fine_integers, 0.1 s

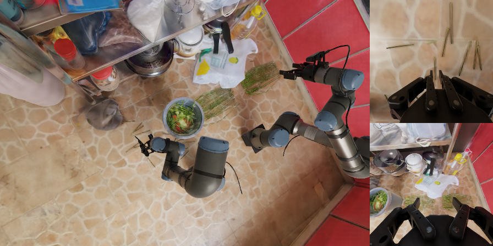R 374 -316 582, 51 0 -86, -2 -100 -1, 88. L 340 424 46, 0 0 -100, 100 3 0, 20. Camera 415 509 1404, -4 -25 -97, -47 -85 24
37373,-31550,58194,-30254,351,-8321,8759,34012,42440,4567,-21819,-22552,10,1960

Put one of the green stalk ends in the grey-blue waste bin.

37373,-31552,58193,-30254,352,-8321,8760,33941,42390,3568,-22046,-22331,-2,1909
